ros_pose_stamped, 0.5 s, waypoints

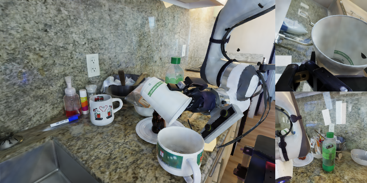R 399 119 190, 39 89 23, -49 -1 87, 76. Camera 206 437 338, 62 -71 -33, -76 -65 -1
pose: {position: {x: 0.3987, y: 0.1186, z: 0.1896}, orientation: {x: -0.014, y: 0.621, z: 0.710, w: 0.331}}
gripper: {position: 0.0764}

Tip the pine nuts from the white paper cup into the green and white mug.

pose: {position: {x: 0.3940, y: 0.1199, z: 0.1873}, orientation: {x: -0.021, y: 0.621, z: 0.707, w: 0.338}}
gripper: {position: 0.0762}
